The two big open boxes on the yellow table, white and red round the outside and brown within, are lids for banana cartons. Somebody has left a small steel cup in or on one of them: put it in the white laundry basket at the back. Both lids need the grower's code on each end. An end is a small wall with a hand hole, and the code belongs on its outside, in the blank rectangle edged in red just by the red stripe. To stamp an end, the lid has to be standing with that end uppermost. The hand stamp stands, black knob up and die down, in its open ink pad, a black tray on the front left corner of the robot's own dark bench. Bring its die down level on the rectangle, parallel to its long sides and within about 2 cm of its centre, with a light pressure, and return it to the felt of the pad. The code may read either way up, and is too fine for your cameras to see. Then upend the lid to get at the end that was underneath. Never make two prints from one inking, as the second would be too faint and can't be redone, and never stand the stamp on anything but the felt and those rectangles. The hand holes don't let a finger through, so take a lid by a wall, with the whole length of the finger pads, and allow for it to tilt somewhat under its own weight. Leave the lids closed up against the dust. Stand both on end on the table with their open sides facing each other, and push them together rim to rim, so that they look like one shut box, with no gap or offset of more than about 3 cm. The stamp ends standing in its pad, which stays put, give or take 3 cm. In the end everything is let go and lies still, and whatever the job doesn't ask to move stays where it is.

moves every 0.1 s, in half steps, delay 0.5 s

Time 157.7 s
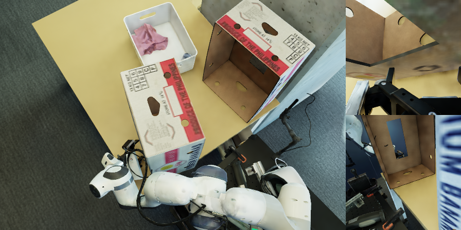C570 R465863340546557568525565428089e533761269

R579496527503486503500
R580494529503486503500
R578494530503486503500
R576494530503486503500
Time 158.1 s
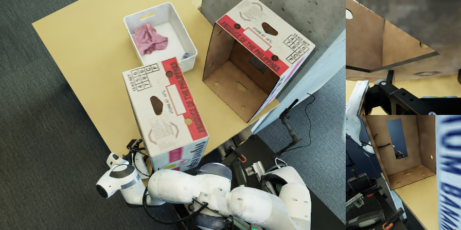C570 R470862341543558570528565429089e536753270

R574494529502486506500
R572494530502486506500
R571494533502486506500
R569492535502486506500
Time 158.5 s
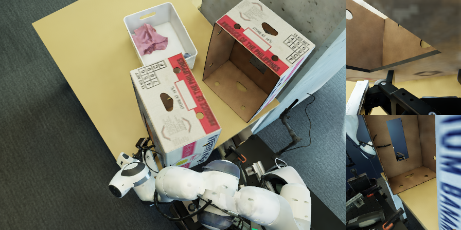C570 R480863344539557572532565431089e540744271

R568492536502486506500
R564492537502488506500
R563492540501488504500
R561490541501488504500
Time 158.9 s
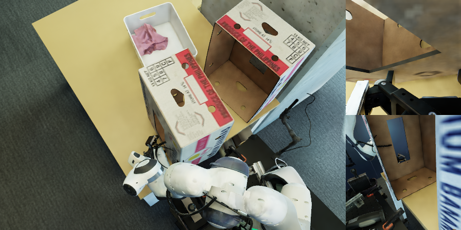C570 R491863347534557575536565433089e545736271

R560490543502488506500
R558490544504488505500
R557490547502488506500
R555490547502488506500
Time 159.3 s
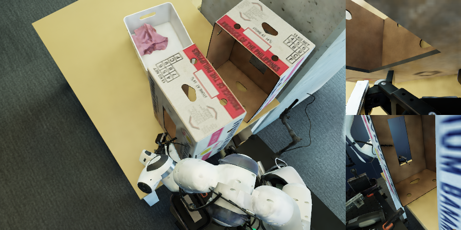C570 R502863351529557576540565436089e549731273

R554490550502488506500
R553490553502490506500
R553490553502490506500
R551490555502490506500
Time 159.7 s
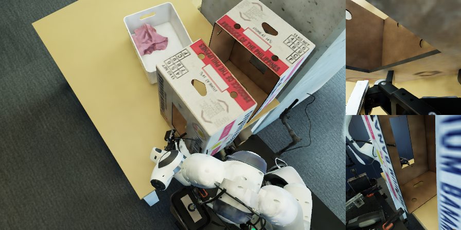C570 R512863356525557578544565438089e553727274

R551490555504490505500
R547490555504490505500
R543490554503492503500
R530488549501492504500
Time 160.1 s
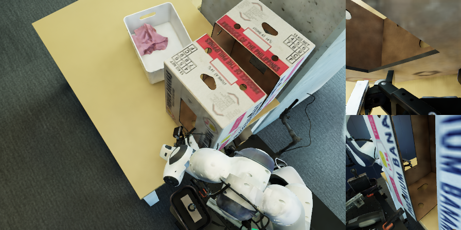C570 R521863361521558579547565440089e557724276

R519488544503494503500
R509486539504496505500
R503486535504496505500
R498488533504496505500
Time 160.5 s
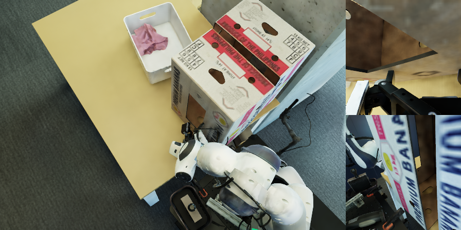C570 R530863366517558580550565443089e559722279

R497488531504496505500
R495488530504498505500
R492486529
R492486529
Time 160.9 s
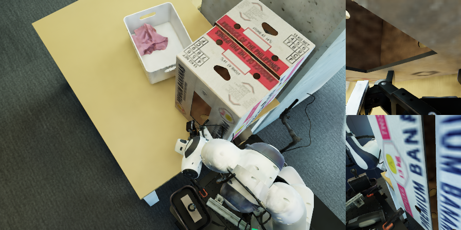C570 R535863369515558580551565443089e561722280

R492486529
R491488527
R490490523
R487494516
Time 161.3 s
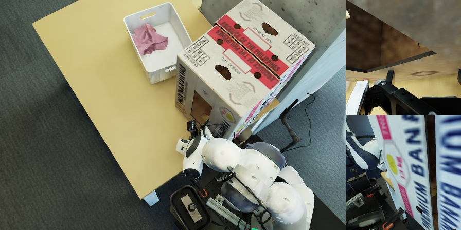C570 R535863369514558580551565444089e561721281

R489496511
R493500505
R496502500
R499504498
